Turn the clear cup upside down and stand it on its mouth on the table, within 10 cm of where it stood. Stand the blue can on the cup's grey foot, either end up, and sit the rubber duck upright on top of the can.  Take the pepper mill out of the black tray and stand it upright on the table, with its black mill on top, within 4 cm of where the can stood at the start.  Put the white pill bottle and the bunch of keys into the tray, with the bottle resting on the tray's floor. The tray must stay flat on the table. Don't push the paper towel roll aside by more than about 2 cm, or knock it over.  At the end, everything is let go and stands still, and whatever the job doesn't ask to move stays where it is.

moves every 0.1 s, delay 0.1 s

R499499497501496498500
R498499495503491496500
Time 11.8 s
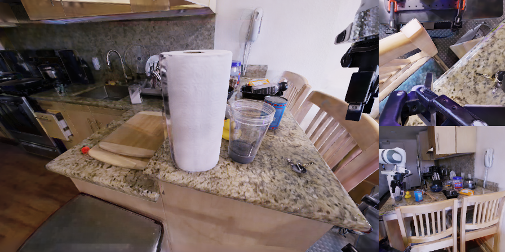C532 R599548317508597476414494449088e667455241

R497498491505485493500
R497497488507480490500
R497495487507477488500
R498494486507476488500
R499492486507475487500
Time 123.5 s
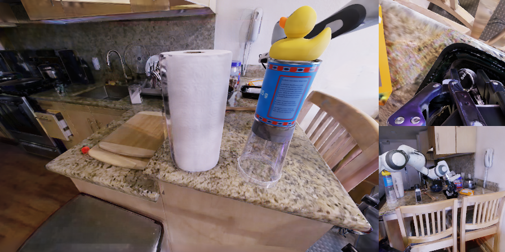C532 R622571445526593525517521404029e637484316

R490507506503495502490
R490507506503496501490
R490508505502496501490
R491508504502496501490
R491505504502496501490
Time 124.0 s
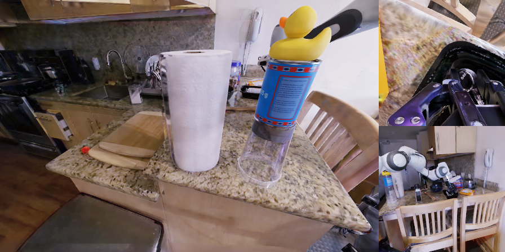C532 R621574446525593525517521404029e637485317

R491502504503496501490
R491500504503496501514
R491499504503496501512
R492499503503496501512
R492499503502496501505
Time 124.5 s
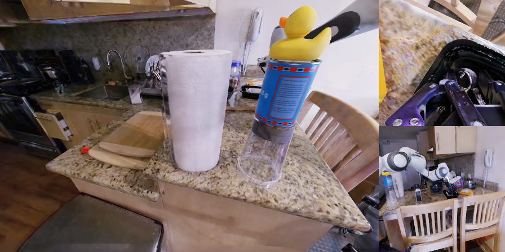C532 R621575447525593526518522404038e637486317

R493499501502497501500
R495499500
R497499499
R499499498
R500498497
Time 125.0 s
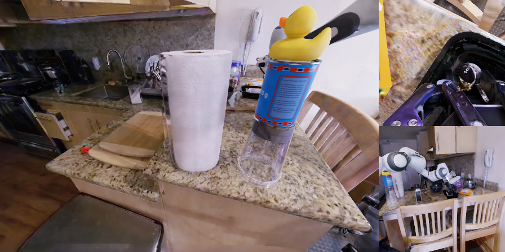C532 R619576448523593529520524405041e636486317

R501498497
R501498497
R502498498
R502498499
hold
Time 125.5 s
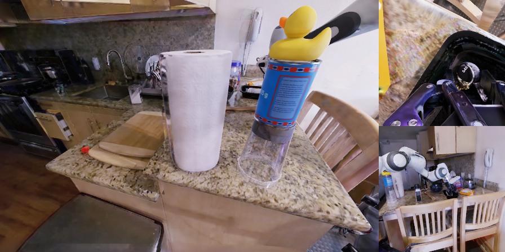C532 R619575447523593529521524405041e636485317

hold
hold
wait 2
R496490497
R494479494
R493462488
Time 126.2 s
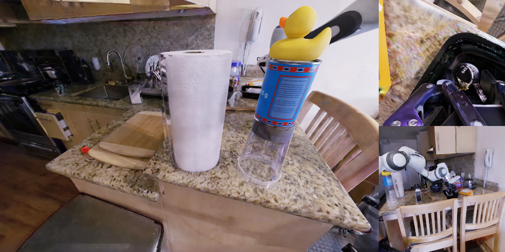C532 R619574447523593529521525405041e636484316

R493449483
R497441477498501499540
R500438475497501499540
R503446476497501499540
R505454478497500500536
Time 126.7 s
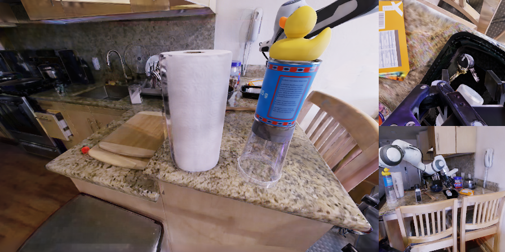C532 R616555444523592531521527406056e637478310

R504474483496500500527
R503489487496500500518
R501500491496501500510
R500504494496501500500
R499504495497501500500
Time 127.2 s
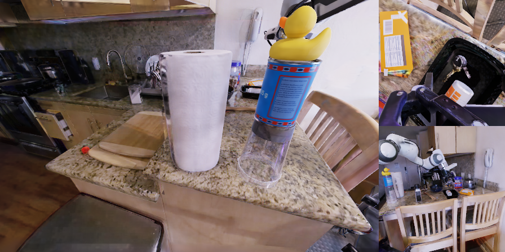C532 R618545440523592531521526406088e638473306

R499502495497501500500
R498501497
R498501499
R498499501
R498498502
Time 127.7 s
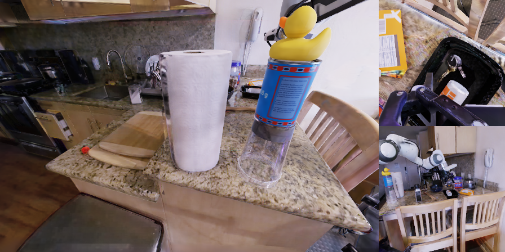C532 R618546438524593528520524405088e638473306

R499498503
R500500503
R500501503
R500502503
R501502503
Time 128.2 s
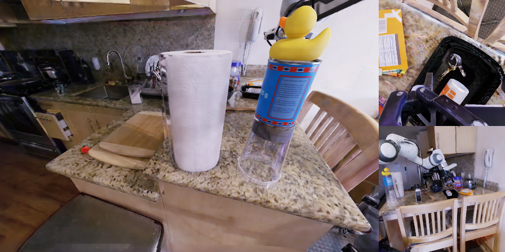C532 R617546438524593528520524405088e638473306

R501502502
hold
hold
hold
hold
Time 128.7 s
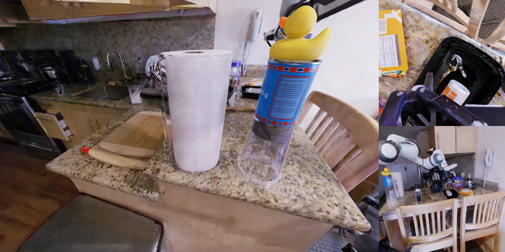C532 R618546439524593528520523405088e638474306

hold
hold
hold
hold
hold
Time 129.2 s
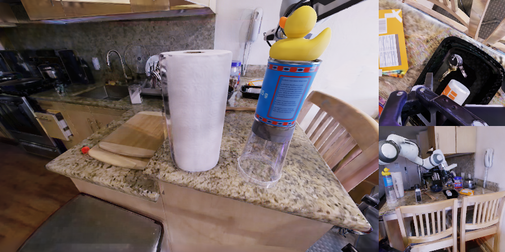C532 R617546439524593528520524405088e638474306

hold
hold
hold
hold
hold
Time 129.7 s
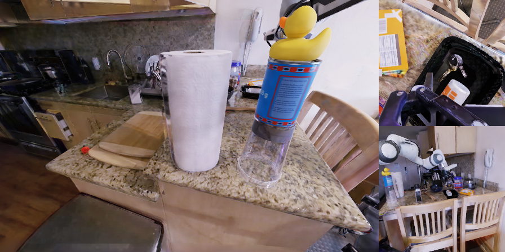C532 R617546439524593528520524405088e638474306

done
